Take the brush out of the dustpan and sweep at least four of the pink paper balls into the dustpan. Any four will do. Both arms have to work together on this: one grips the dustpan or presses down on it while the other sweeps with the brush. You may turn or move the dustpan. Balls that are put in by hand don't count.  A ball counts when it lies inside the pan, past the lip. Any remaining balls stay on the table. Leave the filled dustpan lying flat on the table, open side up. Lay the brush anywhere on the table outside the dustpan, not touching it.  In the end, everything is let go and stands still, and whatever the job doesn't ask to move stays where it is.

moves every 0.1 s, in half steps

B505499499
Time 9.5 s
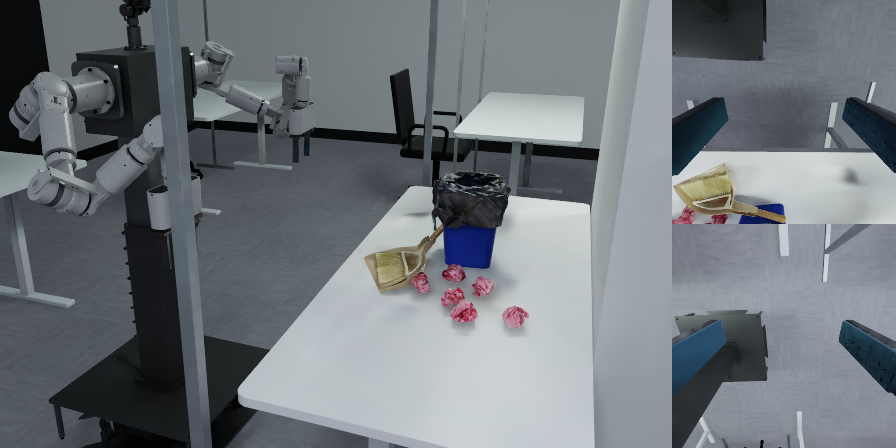C519 R404649624501600498459499409094e351609616 L470639828495600502534500594094e458603874 E500543

B510498498
B514498497
B517497497
B518496496
B519496496
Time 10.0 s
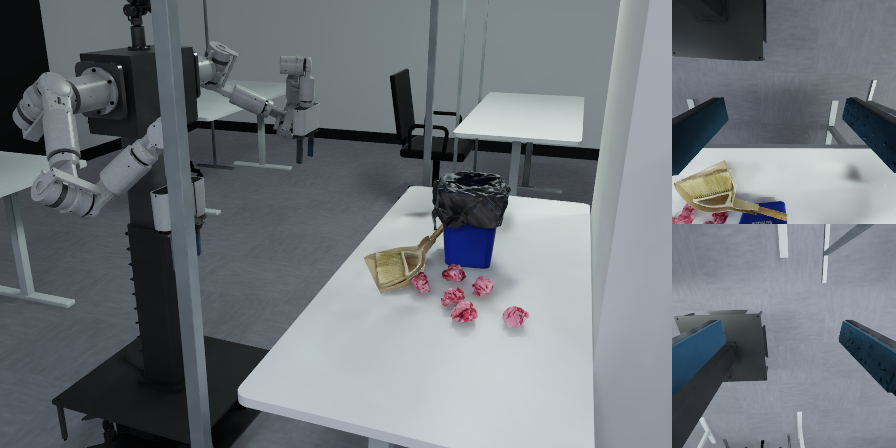C519 R407650621501600498458499409094e354609614 L474639826495600502534500594094e462603871 E500543

B519496497
B519496497
B519496497
B519496496
B519496496
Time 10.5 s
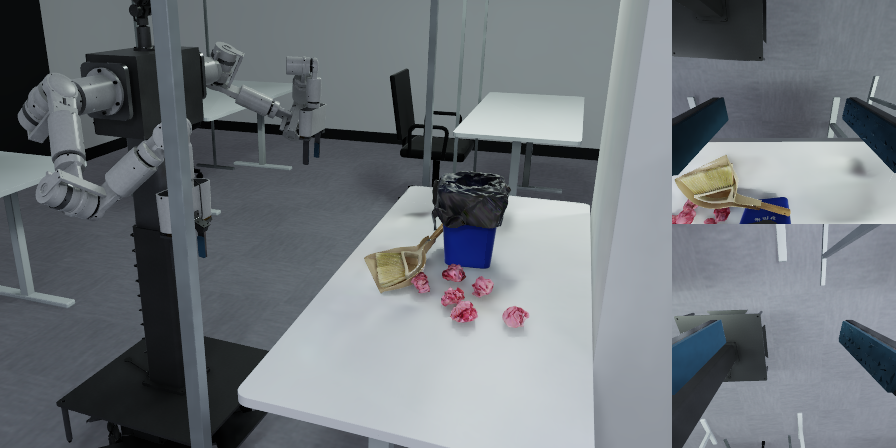C519 R411650618501600498457499410094e358609610 L480639821495600502535500594094e468603867 E500543

B519496496
B518496496
B518496496
B518496496
B518496496
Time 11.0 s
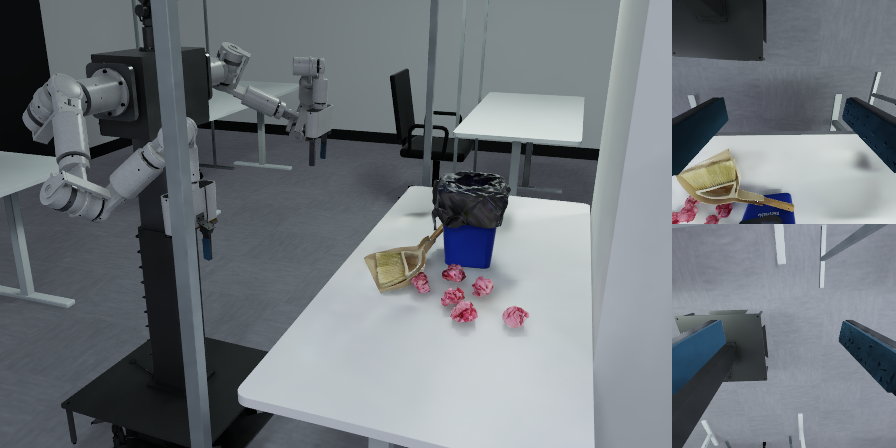C519 R415650614501600498456499410094e362609607 L485639817495600502536500593094e474603862 E500543

B519496497
B519496497
B519496497
B519496496
B519496496
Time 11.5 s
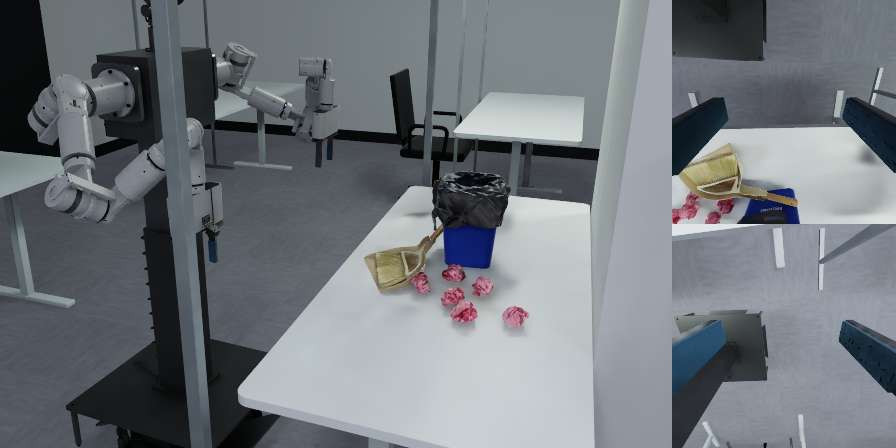C519 R419650610501600498456499410094e366609603 L491639812495600502537500593094e480603858 E500543

B519496496
B518496496
B518496496
B518496496
B519496497
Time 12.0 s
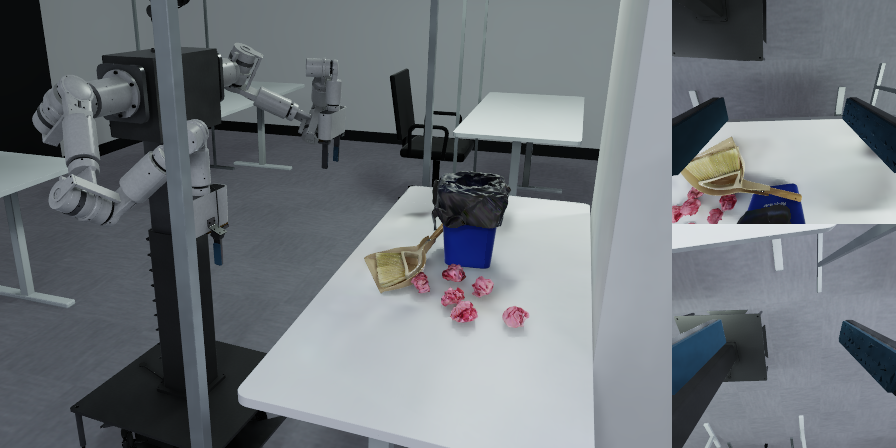C519 R423650606501600498455499411094e369609600 L496639808495600502538500593094e486603854 E500543

B519496497
B519496496
B519496496
B519496496
B519496496
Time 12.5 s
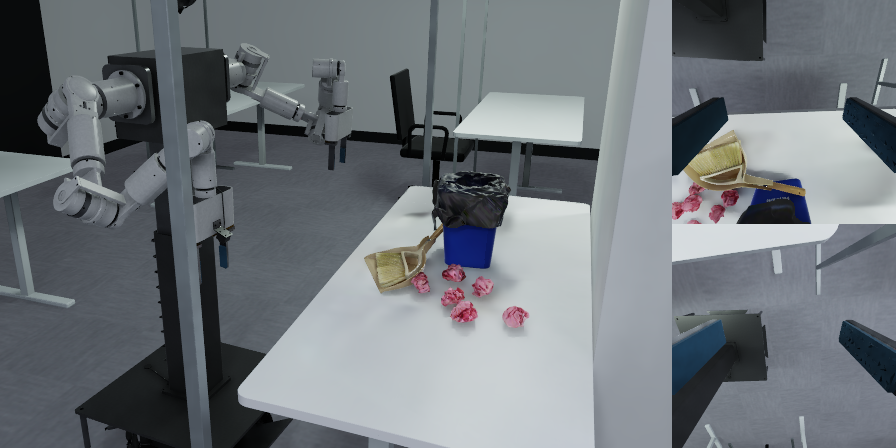C519 R427650602501600498454499411094e373609596 L502639803495600502538500592094e492603849 E500543

B519496497
B518496496
B518496496
B518496496
B519496496
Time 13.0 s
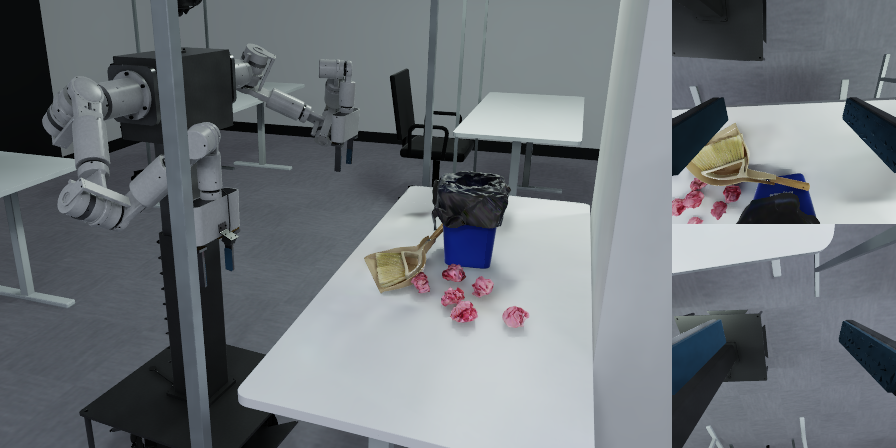C519 R430650598501600498453499412094e377609593 L507639799495600502539500592094e498603845 E500543

B519496497
B519496497
B519496496
B519496496
B519496496
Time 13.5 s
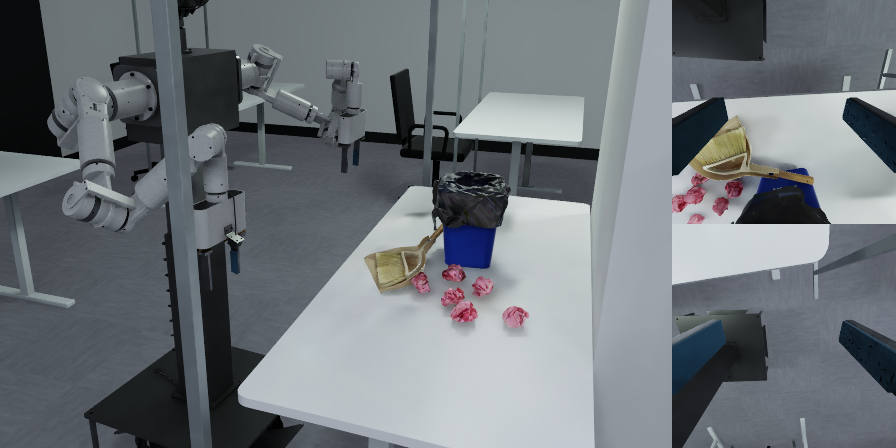C519 R434650594501600498453499412094e380609589 L513639794495600502540500592094e504603840 E500543

B518496496
B518496497
B518496497
B519496496
B519496496
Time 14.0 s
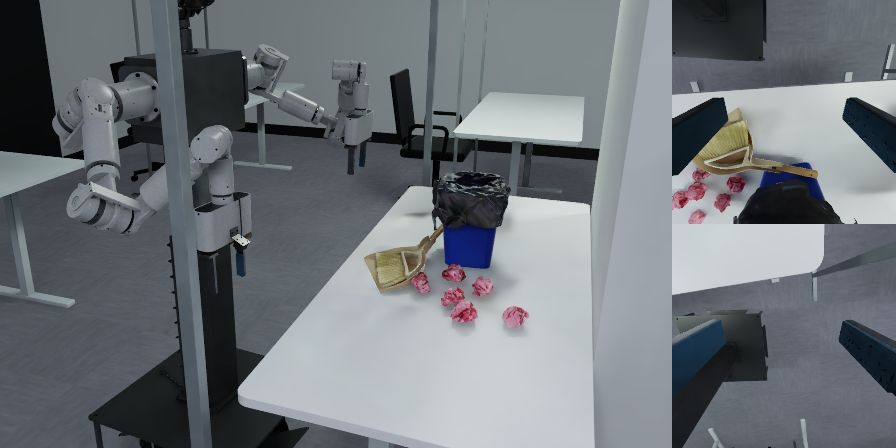C519 R438650590501600498452499412094e384609586 L518639789495600502541500591094e510603835 E500543

B519496496
B519496496
B519496497
B519496497
B519496496
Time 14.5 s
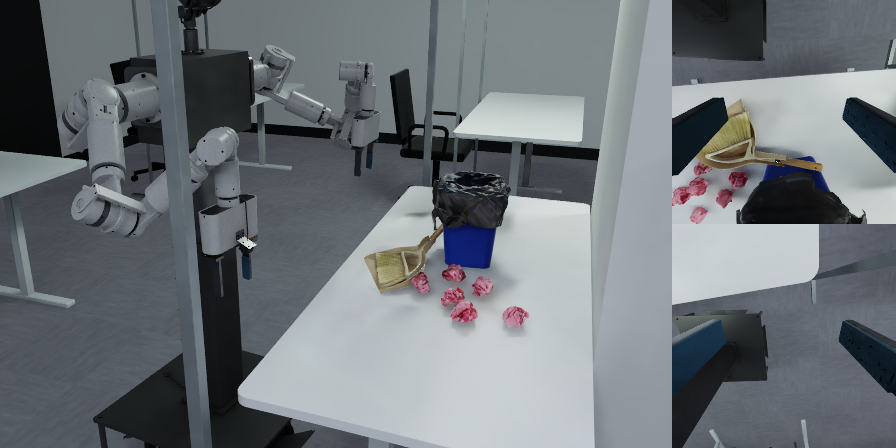C519 R442650586501600498451499413094e388609582 L524639784495600502541500591094e516603831 E500543

B518496496
B518496496
B518496496
B519496496
B519496496
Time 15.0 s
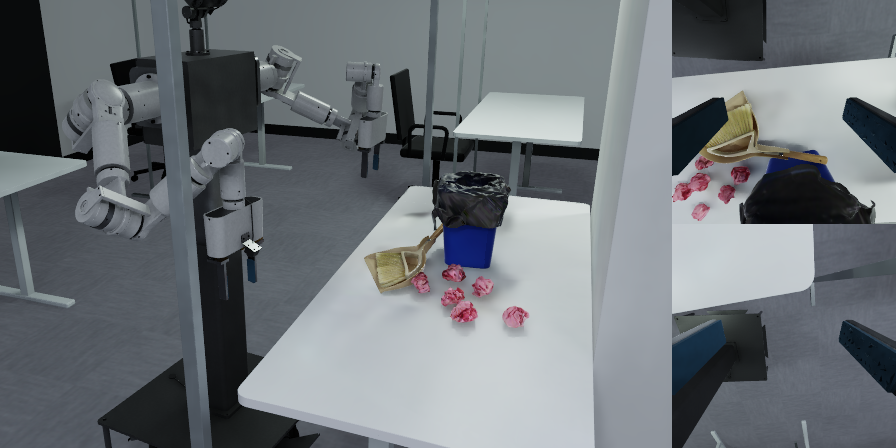C519 R445650582501600498450499413094e391609579 L529639780495600502542500591094e521603826 E500543

B519496497
B519496497
B519496496
B519496496
B519496496
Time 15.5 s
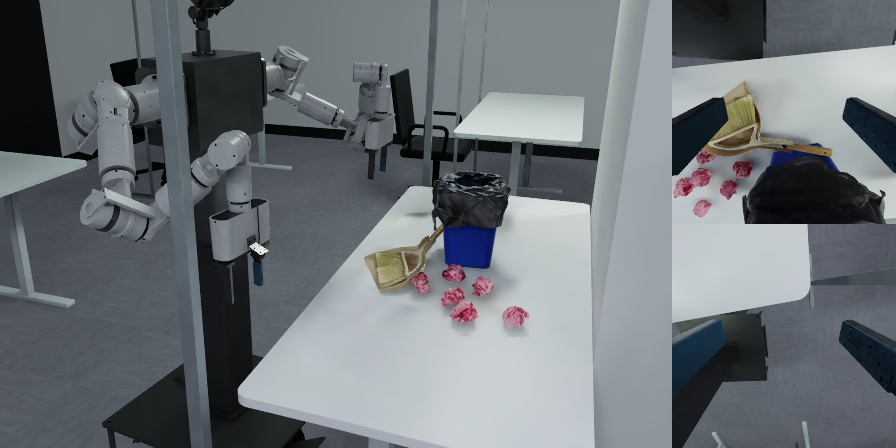C519 R449650578501600498450499414094e395609575 L534639775495600502543500590094e527603821 E500543

B518496496
B518496496
B518496497
B519496497
B519496496
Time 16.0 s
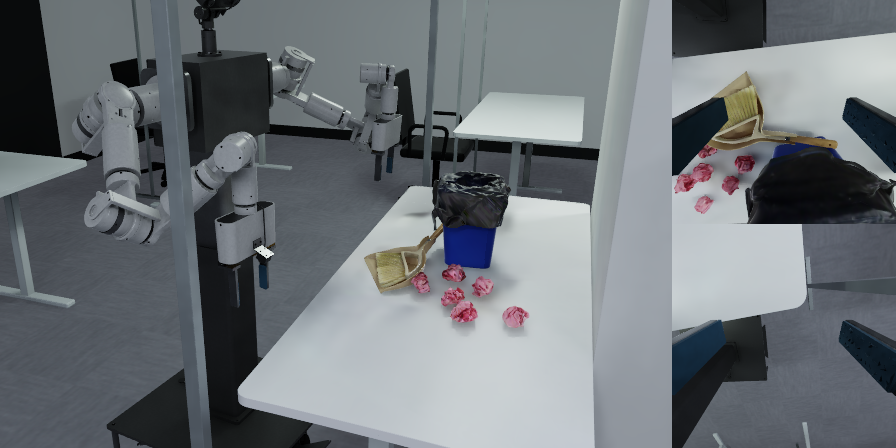C519 R452650574501600498449499414094e398609571 L539639770495600502544500590094e532603816 E500543

B519496496
B519496496
B519496496
B514497498
B509498499
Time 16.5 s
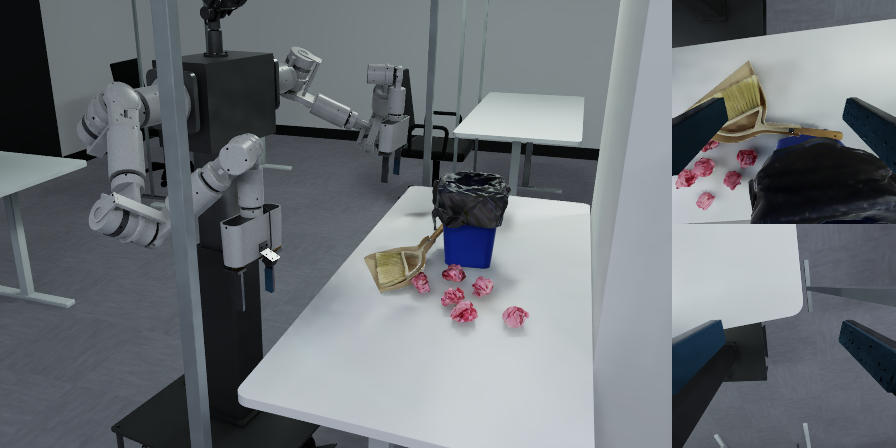C519 R455650570501600498448499414094e401609568 L544639765495600502545500590094e538603812 E500543

hold
hold
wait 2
L499504494500496500500e501500497
L500510475498488505500e500502488
L500520452498478508500e502502476
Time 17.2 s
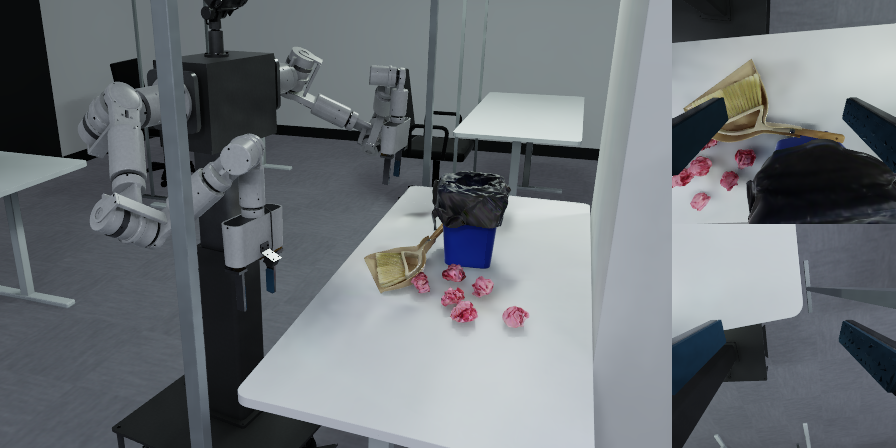C519 R456650569501600498448499414094e402609567 L544641762492600502539501592094e538603809 E500543

L500530431497466511500e503502464
L499540413498456513500e502502455
L502548402501448513500e501500444
L507556395502442512500e500500438
L512564392504438511500e497498433
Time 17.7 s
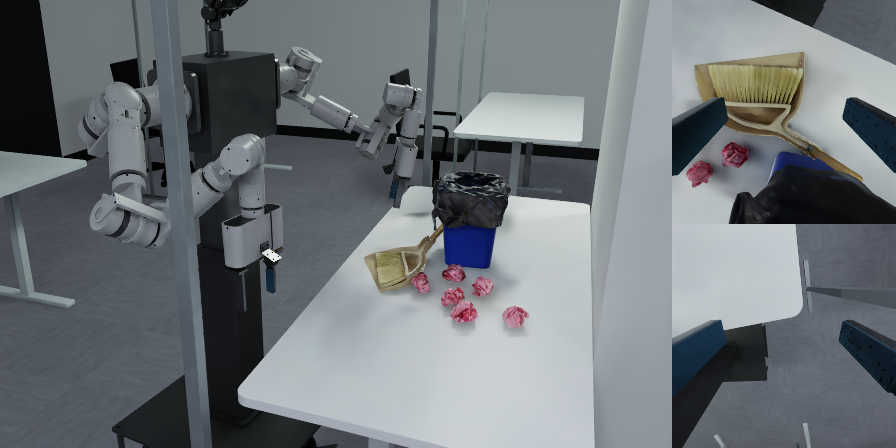C519 R456650569501600498448499415094e402609567 L546653737482598496491503600094e538604796 E500543

L518570393507436508500e493498431
L525574401509434504500e492496429
L530576412509434500500e488494431
L536574422509436495500e486494434
L541568433509440492500e485492437
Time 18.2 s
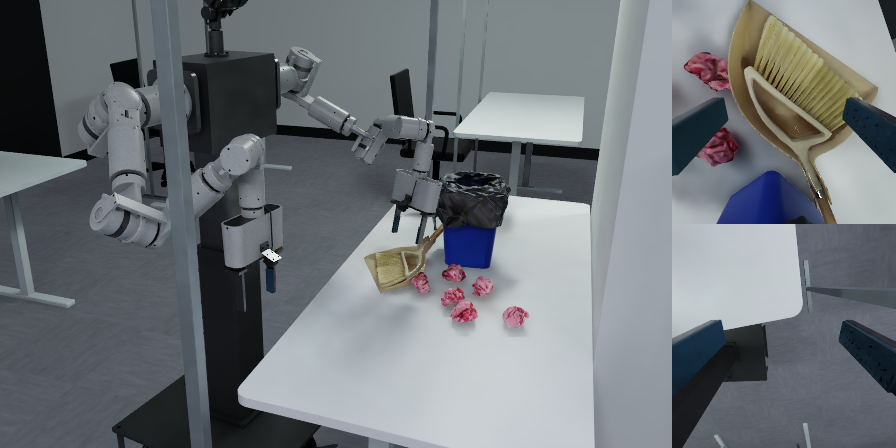C519 R456650569501600498448499415094e402609567 L554673714485599493434495575094e536603779 E500543

L544560448508448491500e485492442
L542548460506456490500e484494452
L536536470503464489500e487496464
L529526479501474490500e490496474
L517516490502486495500e495496482
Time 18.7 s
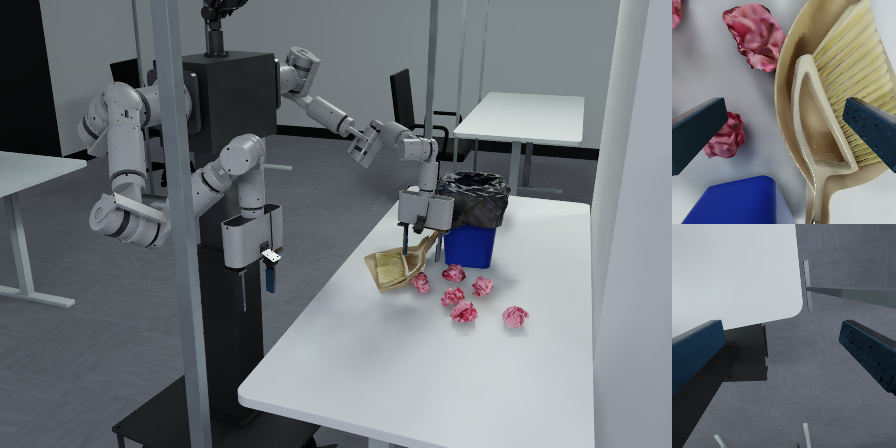C519 R456650569501600498448499415094e402609567 L563684706496600494413499549094e533601769 E500543

L507506496e497498490
hold
hold
hold
hold
L502506495500498500460
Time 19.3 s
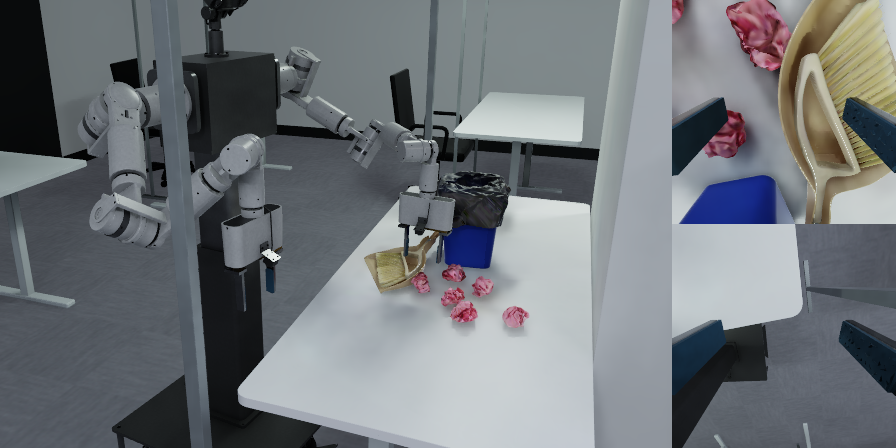C519 R456650569501600498448499415094e402609567 L563684705496600494412499547089e532601767 E500543

L503512489502498499460
L501518493502498499460
L498522497500500500460
L499522498500500500463
L500522500500500500476
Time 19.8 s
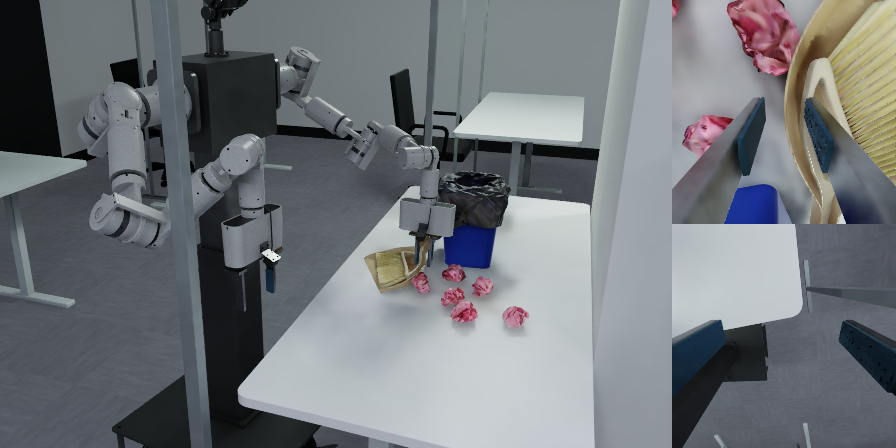C519 R456650569501600498448499415094e402609567 L564689704497600495411500546028e530601764 E500543

L500520500500500500488
L500520500500500500494
L499512498500500500478
L498504501500500500479
L500500500500500500490
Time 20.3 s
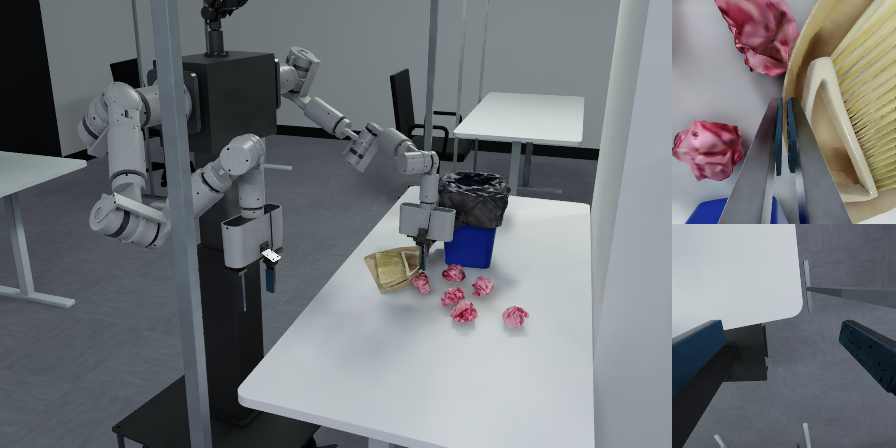C519 R456650569501600498448499415094e402609567 L564692704497600495411500546003e529602763 E500543

hold
hold
hold
L498492504503496505498
L492484507503492510498
L485488511503484510498
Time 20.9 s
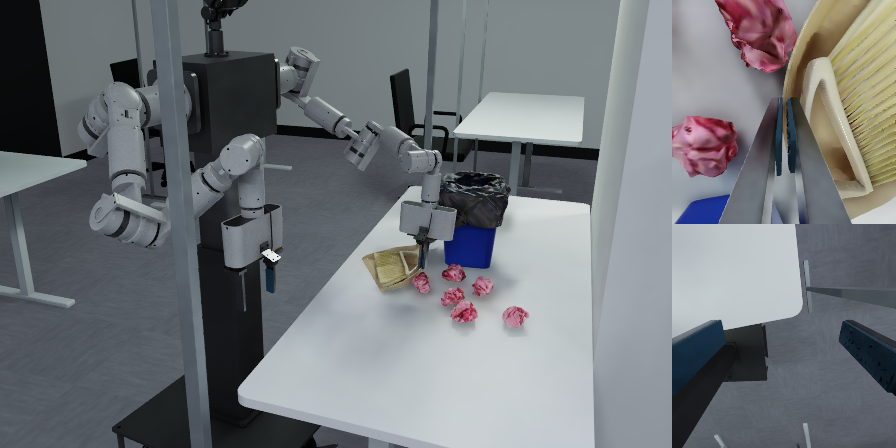C519 R456650569501600498448499415094e402609567 L563691705493600496409495542002e529601762 E500543

L486496515506478510498
L483500519504474507498
L482500522501472502498
L486502520500478500499
L491502517499482494499
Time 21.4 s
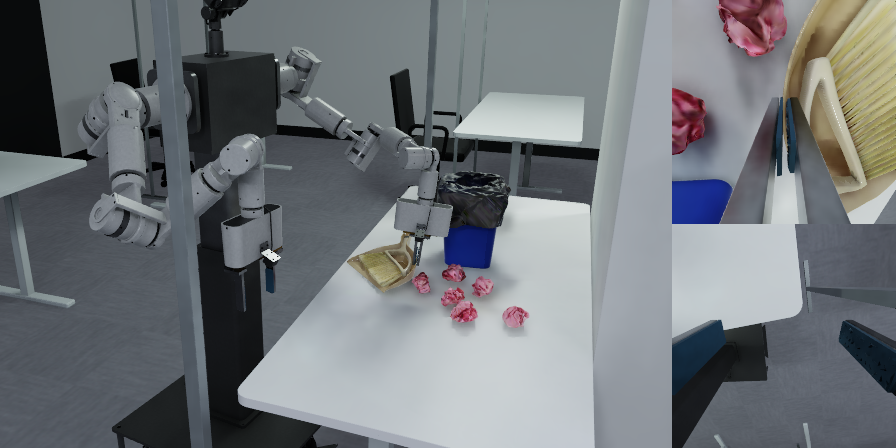C519 R456650569501600498448499415094e402609567 L559690709491600496402492521002e531605769 E500543

L492502514497484490499
L489504518499482489499
L492502518499480489499
L490502522499480494498
L487502526499476498498
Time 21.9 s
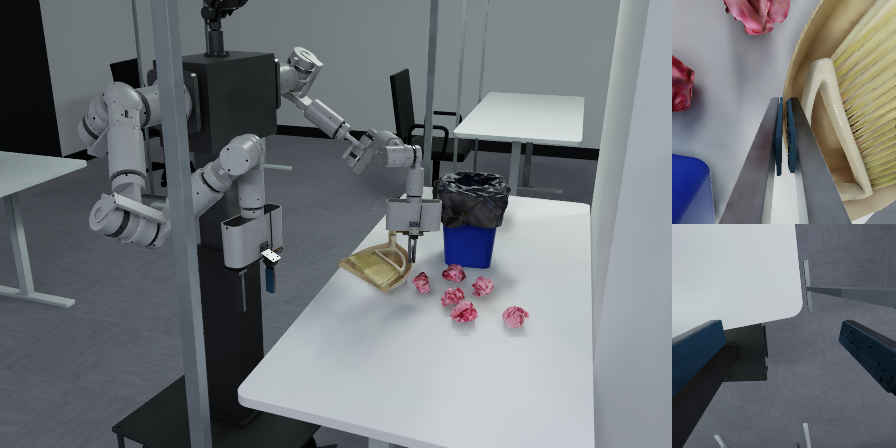C519 R456650569501600498448499415094e402609567 L557690713500600493400500505002e530611780 E500543

L488502523500478500498
L489502525500478500498
L489500525500476500498
L490502527502478499498
L490502527501478502498
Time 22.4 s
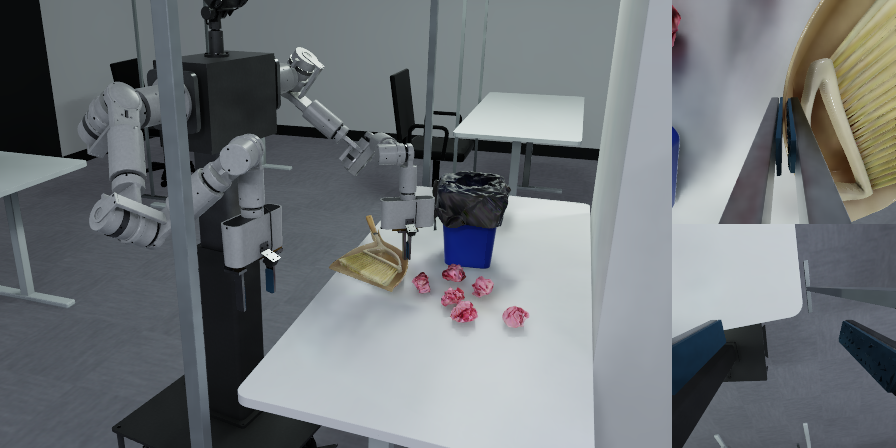C519 R456650569501600498448499415094e402609567 L553690720501600494402500481002e529616787 E500543

L490502527500476504498
L489500525498476504498
L489500525497476506498
L488502527497474511498
L490502524497478511498
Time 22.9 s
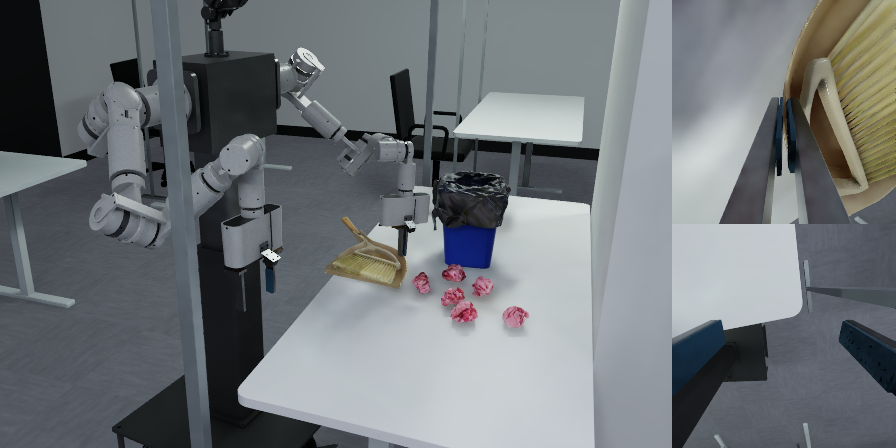C519 R456650569501600498448499415094e402609567 L551690726497600492409494459002e527619794 E500543

L490502522498476505498
L489500525498470501499
L492500518500480500499
L494502517500478500499
L490502519500468500499
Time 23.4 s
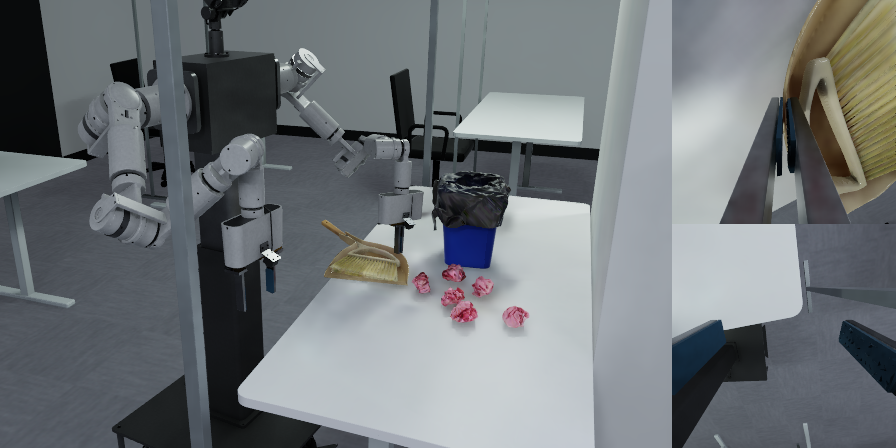C519 R456650569501600498448499415094e402609567 L548690731498599490422492438002e524622800 E500543

L490502519500464500499
L492500514500466500499
L491500508500466500499
L491502505500464500499
L491502500500464500499
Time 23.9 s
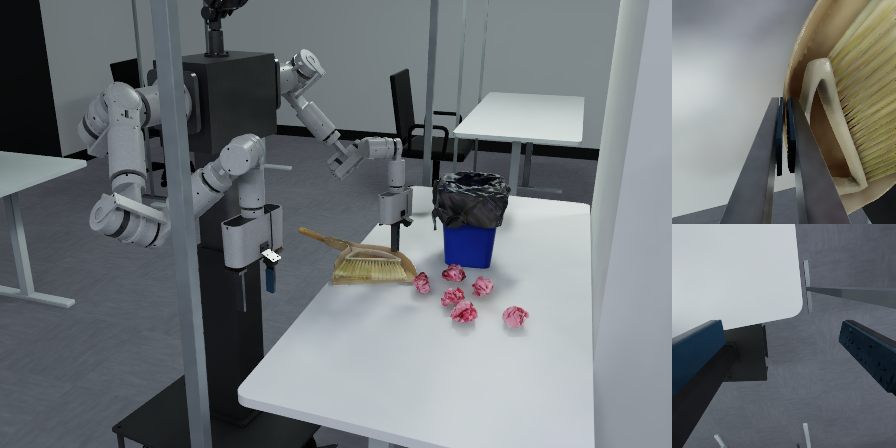C519 R456650569501600498448499415094e402609567 L546690735501600490447492416002e519626803 E500543

L493502495500466500499
L492500491500466500499
L491500489500464500499
L488500486500466500499
L486502483500466500499
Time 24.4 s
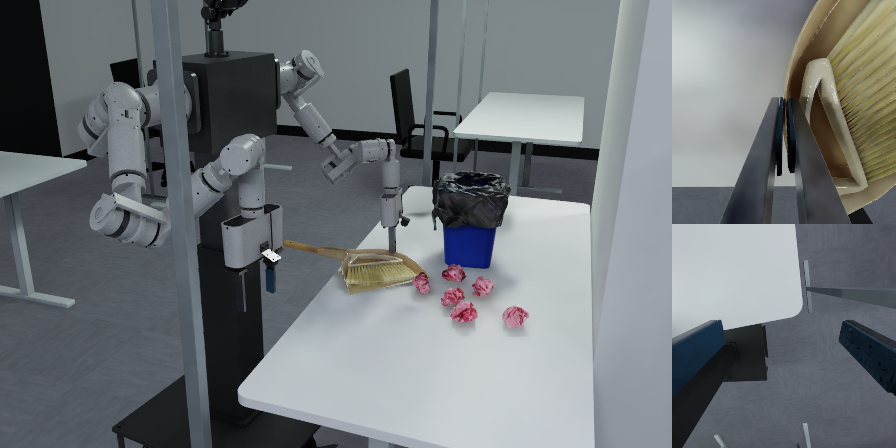C519 R456650569501600498448499415094e402609567 L544690732505600491477493403002e515630798 E500543

L485502481500466500499
L483500482500464500499
L479500484500464500499
L477500483500466500499
L485502490500482500499
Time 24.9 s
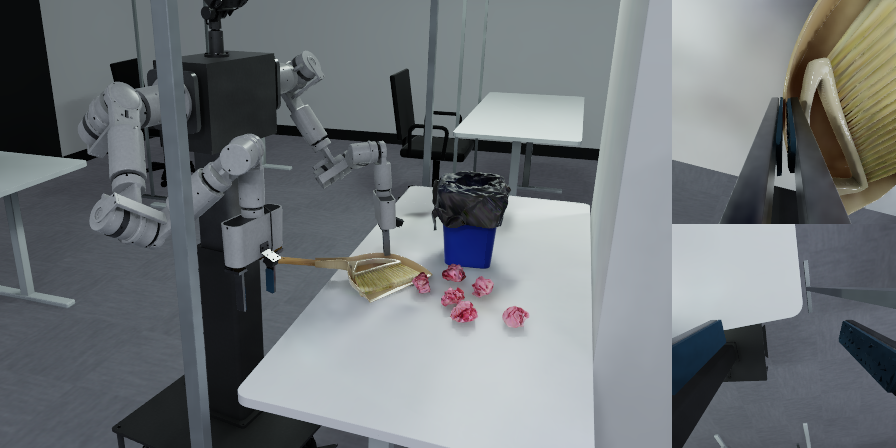C519 R456650569501600498448499415094e402609567 L539690728507600494507493401002e509633792 E500543

L486502492500484500499
L483500491500478500499
L481500490500478500499
L490500494500488500499
L490500494500490500499
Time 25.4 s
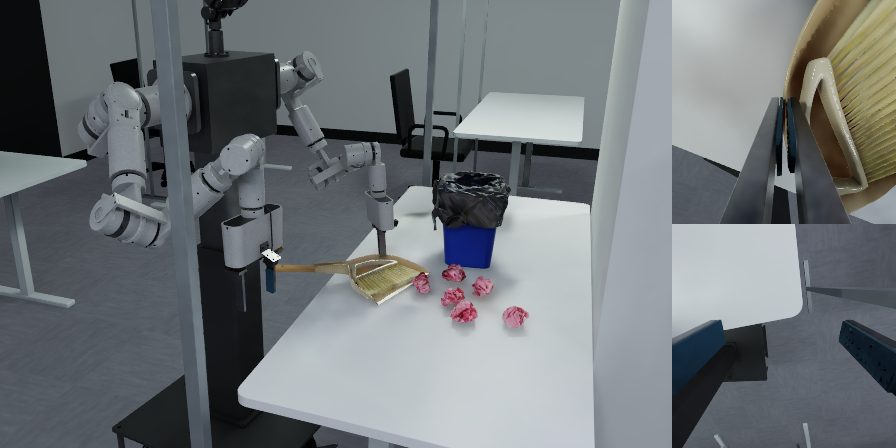C519 R456650569501600498448499415094e402609567 L536690726509599495524493403002e505635789 E500543

L486500496503486501499
L484502495504486502499
L485500494503486501499
L488500495503488501499
L494502497501494502499
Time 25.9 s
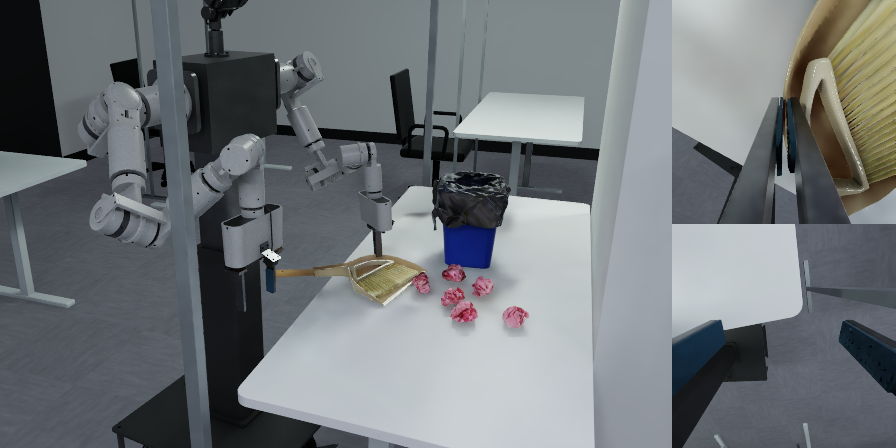C519 R456650569501600498448499415094e402609567 L532690725508600498535495406002e502635785 E500543

L494502497500494500499
L492502498502492499499
L492502498503492501499
L492502498501492502499
L492502498501492502499
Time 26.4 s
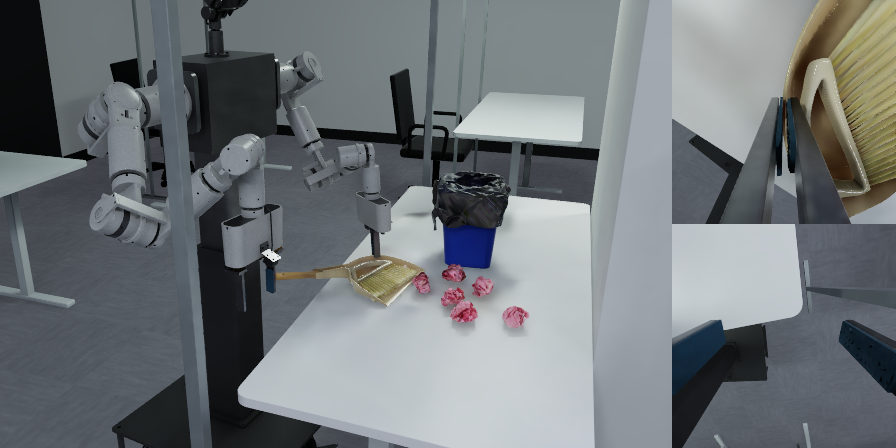C519 R456650569501600498448499415094e402609567 L531690724508600499540496409002e501636783 E500543

L494502497503494501499
L495502498502494499499
L495500498
L495500498501496502498
L495502498
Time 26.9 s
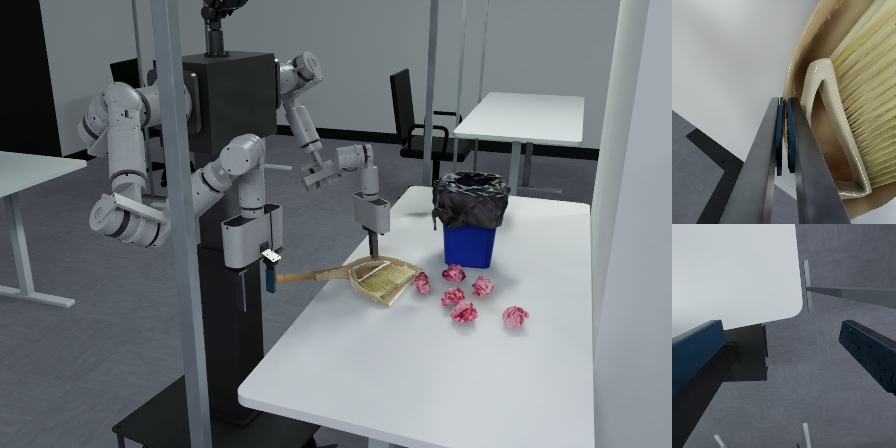C519 R456650569501600498448499415094e402609567 L529690724508600501545497411002e500636781 E500543

L496502498500496500498
L495502498500494500498
L496500498e508496502
L497502499e513494502
L501506502504500502498
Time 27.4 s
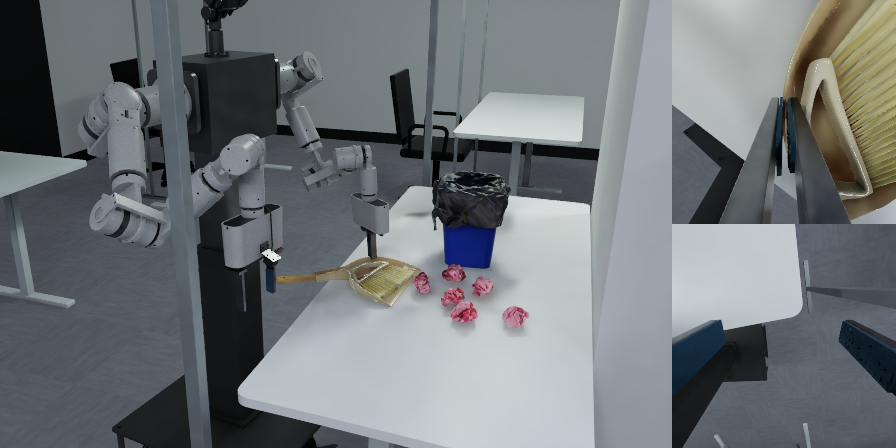C519 R456650569501600498448499415094e402609567 L528691723507600501548498412002e500636781 E500543

L500506500
L500504500503500501498
L500504500
hold
hold
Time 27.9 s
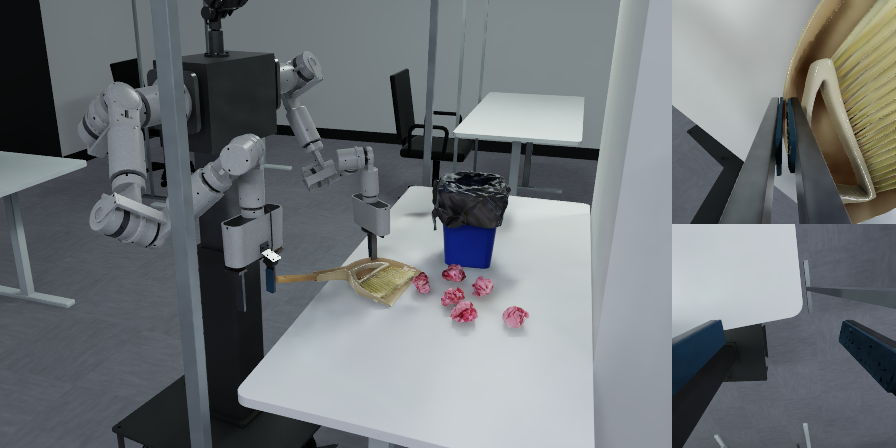C519 R456650569501600498448499415094e402609567 L528692724506600503548500412002e501635780 E500543

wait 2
R503504501e501502502
R507510505496500500500e503504505
R514518513493500499500e507504508
R522528518491500500500e510506513
R529536523487498501500e514508517
R537540529483496498500e516510521
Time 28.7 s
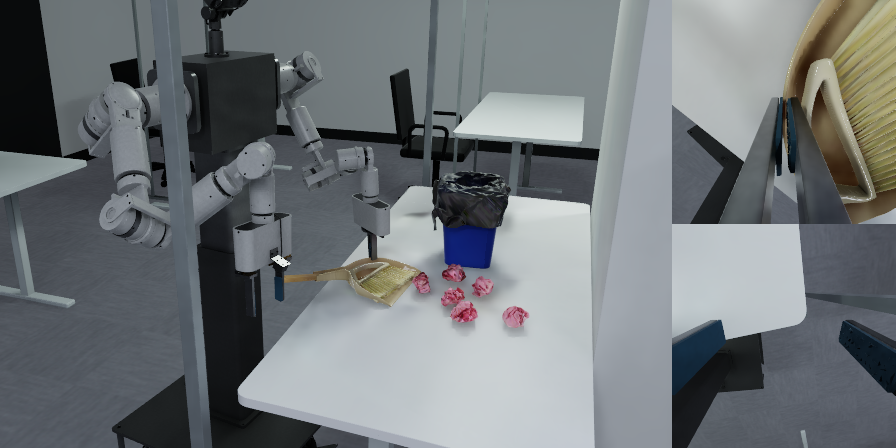C519 R461656573501599489448491415094e404611570 L528692724506600503548500412002e501635780 E500543

R543544535481494495500e518512524
R547546542479492491500e519512526
R552546551477490488500e520512528
R557544560478486485500e524510530
R563540570478482481500e524510530
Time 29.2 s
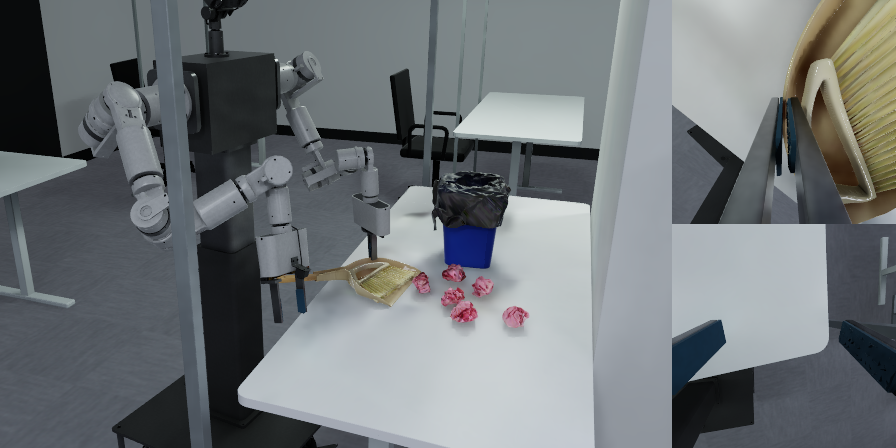C519 R474669586513595470454479414094e409614577 L528692724506600503548500412002e501635780 E500543

R562536582480478477500e525508532
R562530594483474473500e524506530
R559526604483470470500e524504530
R557520617487466468500e527504531
R548514629493462467500e526502529
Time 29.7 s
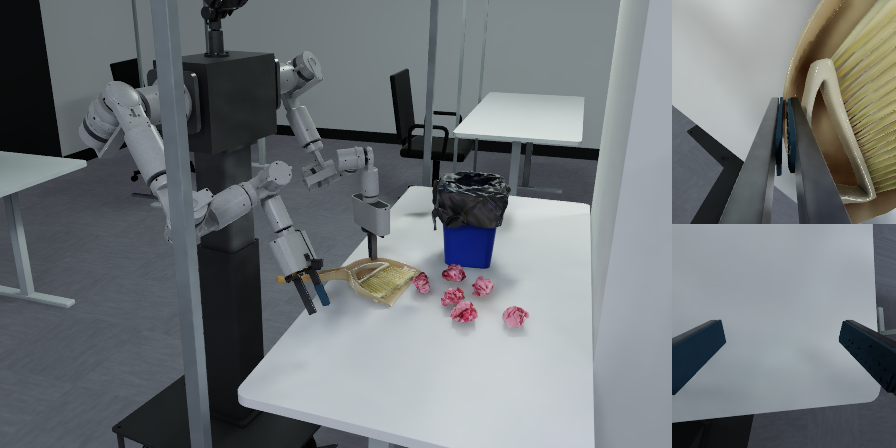C519 R490676613546582465471476407094e416615585 L528692724506600503548500412002e501635780 E500543

R536508641498460469500e525500527
R524506647499458470500e525498527
R509504649503456473500e525496525
R494502648507454475500e523494521
R479502641509454479500e522492519
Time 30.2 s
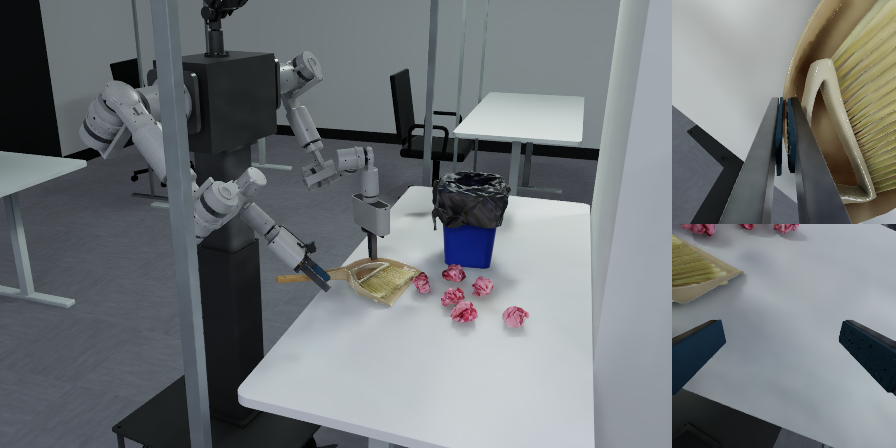C519 R493677651574567491504483402094e422615592 L528692724506600503548500412002e501635780 E500543

R466502632508458482500e522492519
R459504618508460486500e521494520
R454504602508464491500e518494515
R455504583507468492500e515494514
R460504567506474494500e513494511
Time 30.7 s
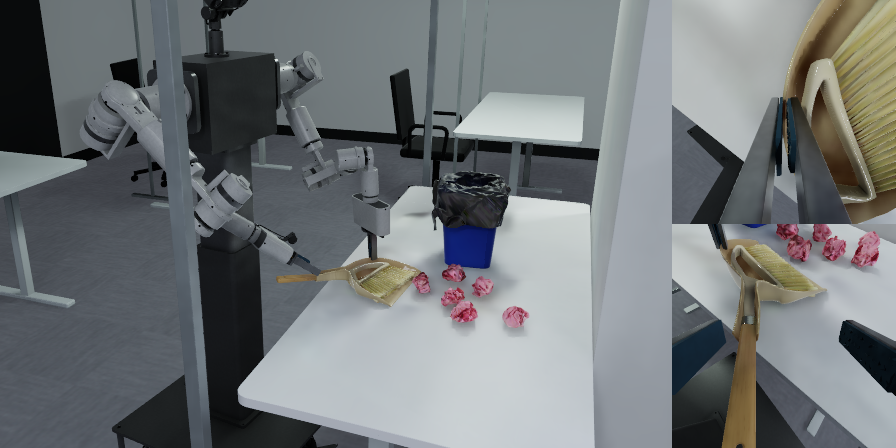C519 R482678678579558521534488407094e426613596 L528692724506600503548500412002e501635780 E500543

R468502546503482498500e509496508
R483500526502490499500e506498506
R494500510e502500503
hold
hold
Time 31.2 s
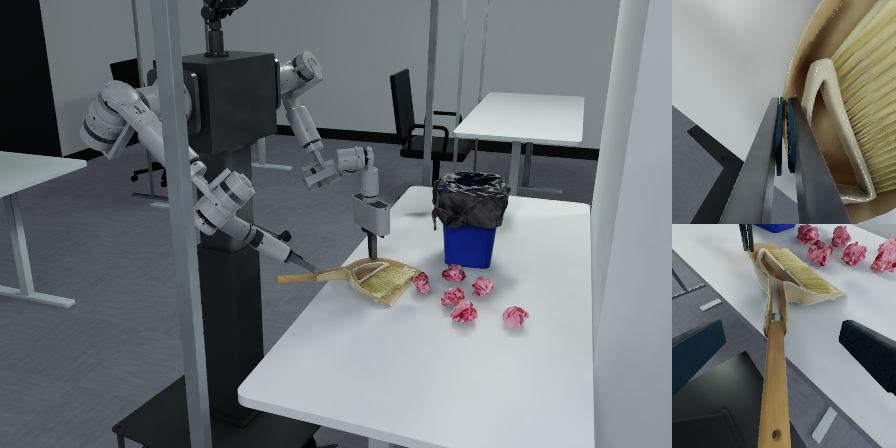C519 R479678683577557527540489409094e427612597 L528692724506600503548500412002e501635780 E500543

hold
hold
R499512503499498498471
R498524504499498498471
R498528504502498499481
R498520504502498499494
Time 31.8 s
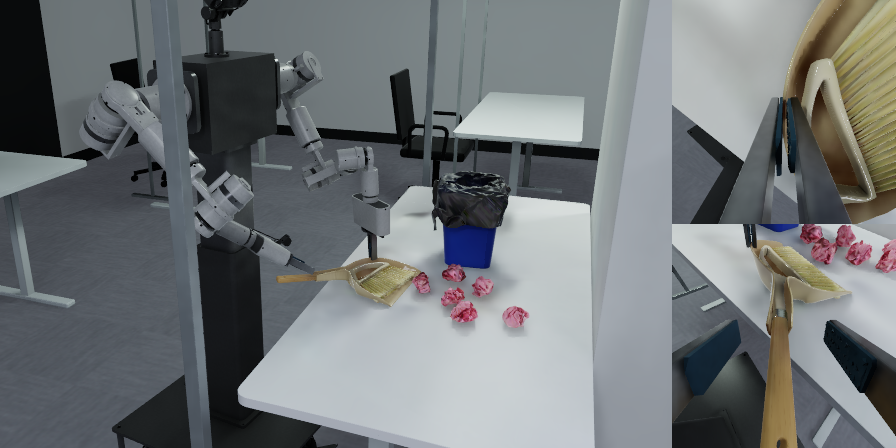C519 R479682684578556529542489410068e426614597 L528692724506600503548500412002e501635780 E500543

R498522501500498500478
R500526500500500500479
R500528500500500500488
R498520501
R498518501500500500494
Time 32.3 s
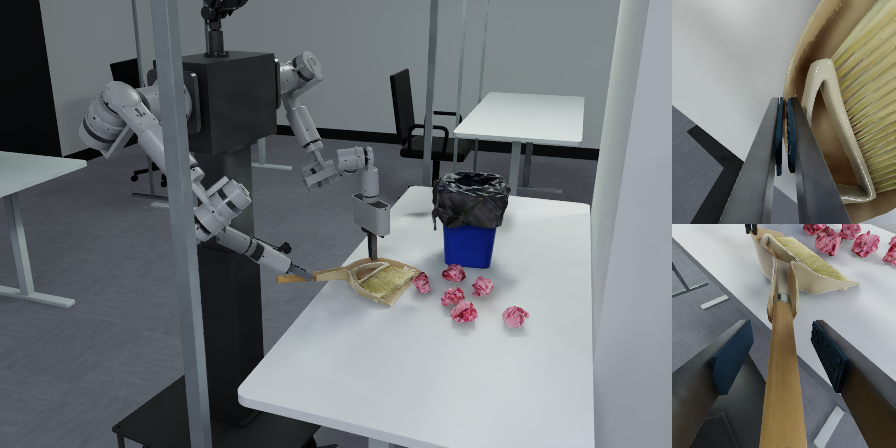C519 R479688684578556529542489410046e424616598 L528692724506600503548500412002e501635780 E500543

R500524500500500500495
R500516500500500500460
R498504501500500500460
R500500500500500500467
R500500500500500500479
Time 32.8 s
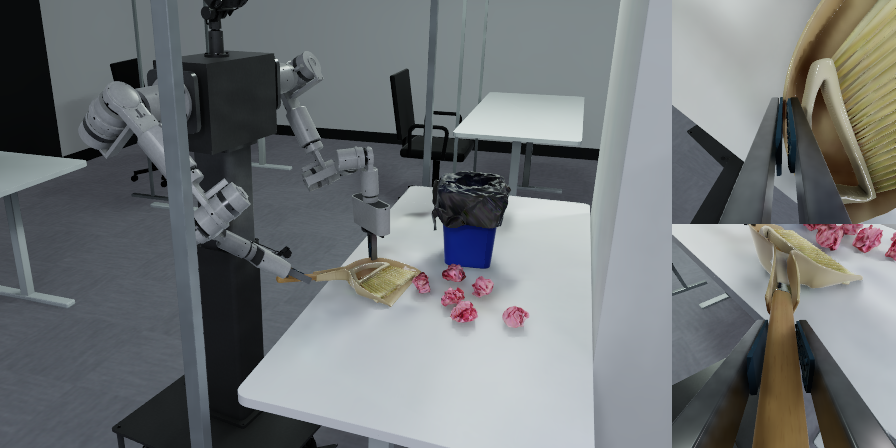C519 R479690684578556529542488410021e423618598 L528692724506600503548500412002e501635780 E500543

R500500500500500500479
R500500500500500500479
R502488499
R506478499500502500490
R508474498500504500490
R509472500
R507474501500502500490
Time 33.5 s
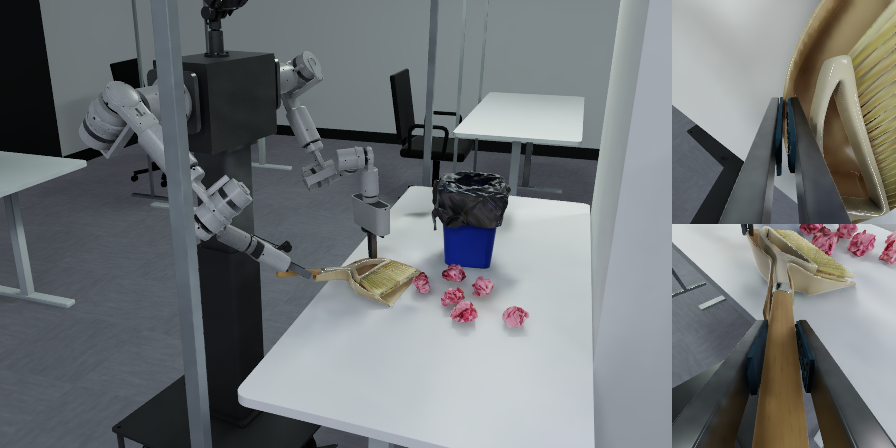C519 R479686683578556528540489409021e425615598 L528692724506600503548500412002e501635780 E500543

R509478492
R513480486
R514478485
R515480482
R516480484e519470489
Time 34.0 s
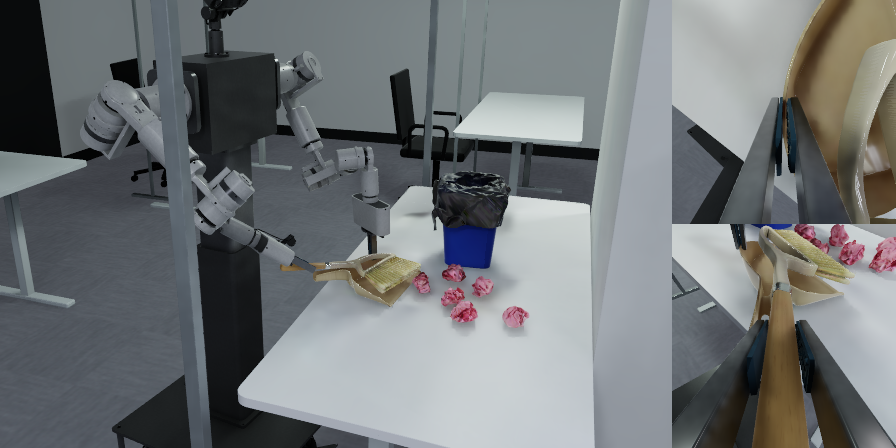C519 R483680680578556527540489409021e428611595 L528692724506600503548500412002e501635780 E500543

R515480482e520470491
R514480485
R512482484
R512480481
R511480480
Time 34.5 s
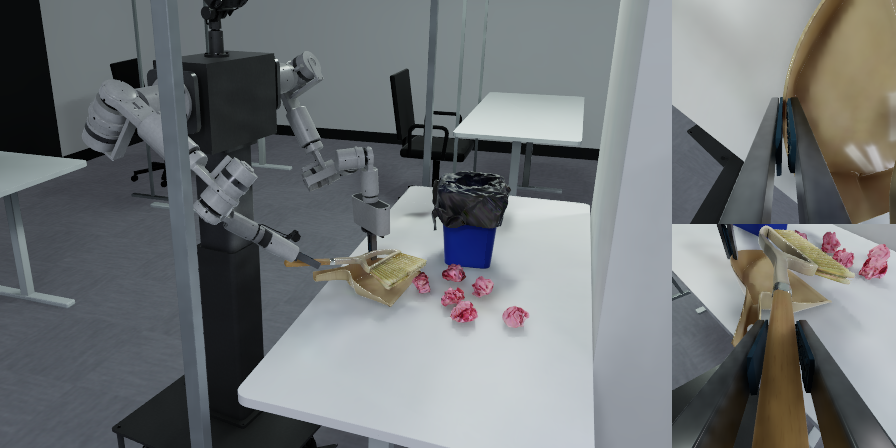C519 R486675676578556527540489409021e431604591 L528692724506600503548500412002e501635780 E500543

R511480480
R511480480e515468489
R512480481e516466491
R511482482
R506492490
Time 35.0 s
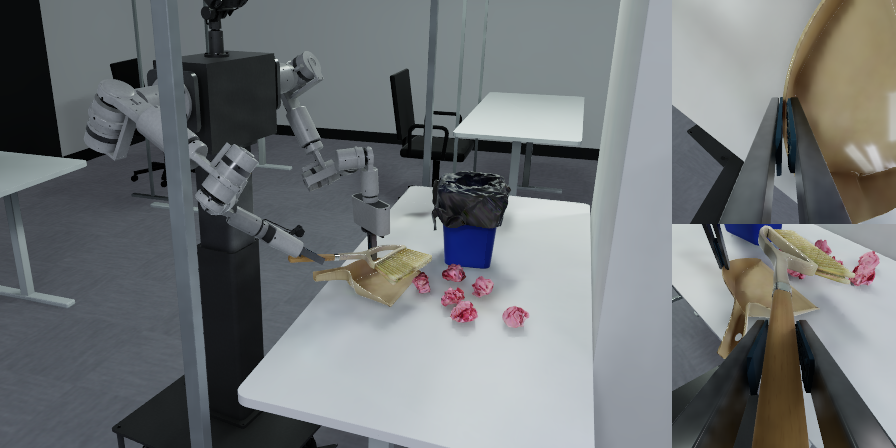C519 R489670672578556527540489409021e433597588 L528692724506600503548500412002e501635780 E500543

R502498496
hold
hold
R506500499500502500490e501502502
R525496495497504499490e500504504
R549494489495508498490e501506506
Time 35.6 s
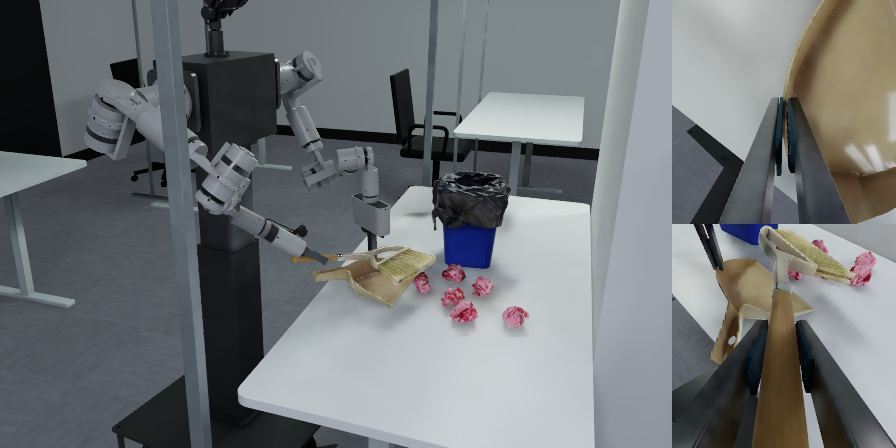C519 R492670670579556525538487408021e433597588 L528692724506600503548500412002e501635780 E500543

R571490483496512500490e501508511
R586486477496516500490e502508512
R600482469497520502490e503510517
R606480461498522505490e503512517
R608474455502522508490e503510517
